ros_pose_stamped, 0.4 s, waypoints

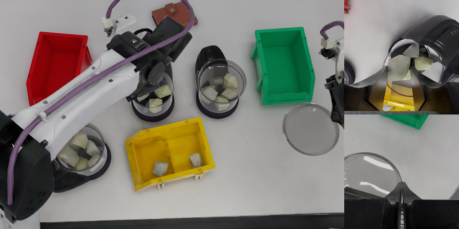R 266 -311 167, 39 16 -91, 41 -91 1, 3. L 362 84 112, 46 25 -85, 47 -88 0, 38. Camera -1 13 868, 36 0 -93, -1 -100 0
right_pose: {position: {x: 0.2664, y: -0.3112, z: 0.1665}, orientation: {x: -0.955, y: -0.205, z: -0.212, w: 0.040}}
right_gripper: {position: 0.0027}
left_pose: {position: {x: 0.3622, y: 0.0845, z: 0.1120}, orientation: {x: -0.933, y: -0.234, z: -0.265, w: 0.067}}
left_gripper: {position: 0.0377}

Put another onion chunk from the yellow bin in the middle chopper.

right_pose: {position: {x: 0.2664, y: -0.3112, z: 0.1666}, orientation: {x: -0.955, y: -0.204, z: -0.212, w: 0.041}}
right_gripper: {position: 0.0000}
left_pose: {position: {x: 0.3612, y: 0.0852, z: 0.1076}, orientation: {x: -0.935, y: -0.230, z: -0.261, w: 0.067}}
left_gripper: {position: 0.0369}
